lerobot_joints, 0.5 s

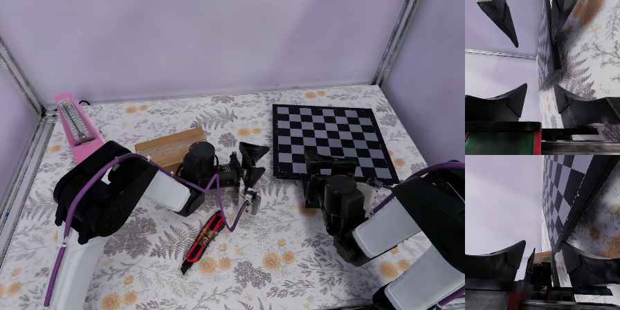R joints 20 92 11 64 28 94, 351 -228 91, 96 -14 -25, -26 -3 -97, 84. L joints -39 133 66 55 41 84, 392 -120 77, 16 -98 -14, -24 10 -97, 62. Camera -105 -3 718, 63 -5 -77, -9 -100 -1
{"right_j1.pos": 20.0, "right_j2.pos": 92.1, "right_j3.pos": 10.7, "right_j4.pos": 64.2, "right_j5.pos": 27.7, "right_j6.pos": 94.1, "right_grip.pos": 100, "left_j1.pos": -39.5, "left_j2.pos": 132.7, "left_j3.pos": 66.3, "left_j4.pos": 55.3, "left_j5.pos": 40.9, "left_j6.pos": 84.3, "left_grip.pos": 74}

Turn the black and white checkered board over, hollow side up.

{"right_j1.pos": 20.6, "right_j2.pos": 89.7, "right_j3.pos": 9.9, "right_j4.pos": 69.0, "right_j5.pos": 30.0, "right_j6.pos": 94.1, "right_grip.pos": 100, "left_j1.pos": -39.5, "left_j2.pos": 132.7, "left_j3.pos": 66.3, "left_j4.pos": 55.3, "left_j5.pos": 40.9, "left_j6.pos": 84.3, "left_grip.pos": 74}
